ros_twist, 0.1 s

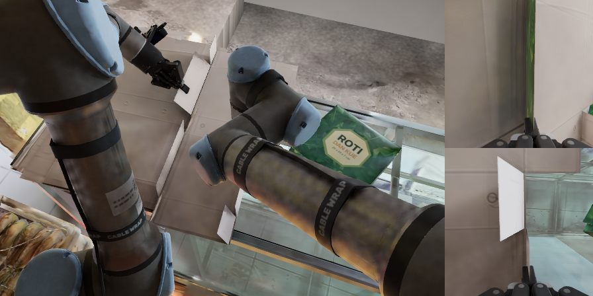R 431 71 73, 1 -8 -100, 6 -99 8, 2. L 587 314 59, 4 -71 -71, 4 -70 71, 2. Camera 5 -2 811, 49 17 -86, 32 -95 0

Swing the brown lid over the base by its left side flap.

right_twist: {linear: {x: -0.002, y: -0.012, z: -0.010}, angular: {x: 0.00, y: 0.00, z: 0.00}}
right_gripper: {position: 0.000}
left_twist: {linear: {x: 0.001, y: -0.008, z: -0.012}, angular: {x: 0.00, y: 0.00, z: 0.00}}
left_gripper: {position: 0.000}
